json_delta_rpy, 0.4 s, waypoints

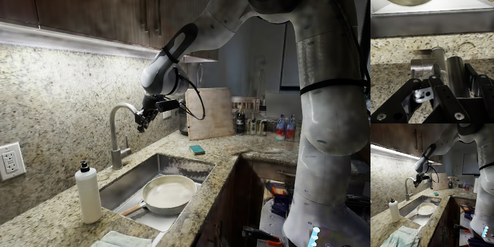R 660 -123 248, 43 -2 -90, 6 100 1, 36. Camera 125 546 476, 42 -87 -25, -90 -43 -2

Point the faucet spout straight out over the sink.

{"arm": {"position": {"x": -19.0, "y": -5.1, "z": 0.3}, "rotation": {"roll": -0.1, "pitch": -0.1, "yaw": 0.1}, "grip": 0.53}}
